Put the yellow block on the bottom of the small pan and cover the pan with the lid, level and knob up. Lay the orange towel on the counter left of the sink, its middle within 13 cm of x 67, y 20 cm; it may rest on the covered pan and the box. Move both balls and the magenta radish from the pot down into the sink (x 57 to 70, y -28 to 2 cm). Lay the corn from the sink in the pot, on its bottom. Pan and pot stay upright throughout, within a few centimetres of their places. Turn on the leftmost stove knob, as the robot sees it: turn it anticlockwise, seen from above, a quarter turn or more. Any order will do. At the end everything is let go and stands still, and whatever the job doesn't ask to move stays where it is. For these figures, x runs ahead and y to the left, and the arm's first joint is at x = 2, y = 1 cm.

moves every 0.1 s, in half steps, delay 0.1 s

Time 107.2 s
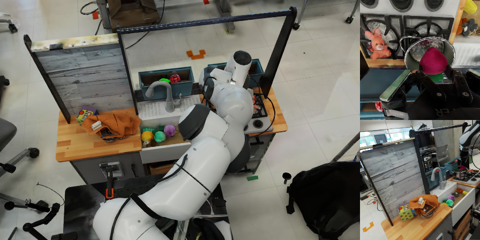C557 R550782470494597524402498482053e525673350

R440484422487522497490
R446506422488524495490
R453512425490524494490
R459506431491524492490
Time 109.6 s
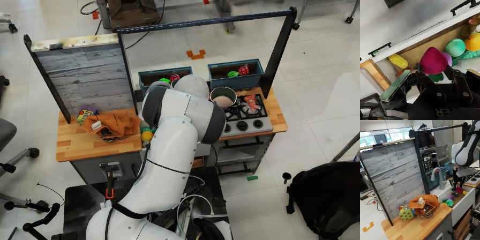C557 R499814436498600503404497527053e504663359

R517566504504508495490
R516562512504508495490
R517544514504506495490
R514536515504506495490
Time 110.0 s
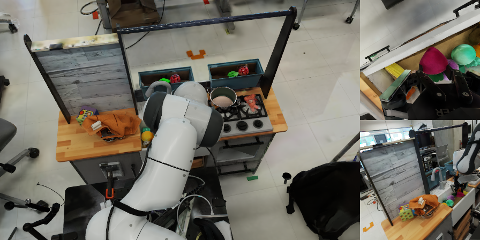C557 R499825435497600502404497528053e504670360

R515528513504506495490
R516524512505506494490
R516518512505506494490
R515514510504506495490
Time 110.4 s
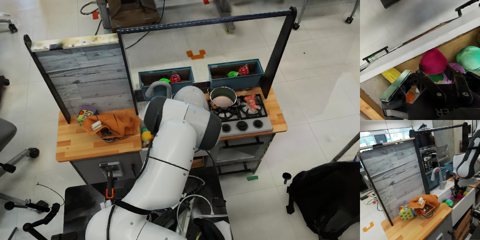C557 R499829435498600503404497528053e503675361

R515510507504506495490
R515508507504506495490
R516508506504506495490
R516508506504506495490
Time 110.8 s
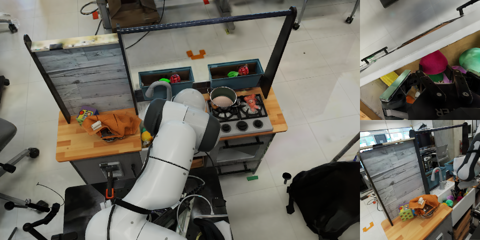C557 R499832434497600503404497528053e503678361

R516504506504506495490
R516500506504506495490
R516498506504506495490
R515498505502506494490
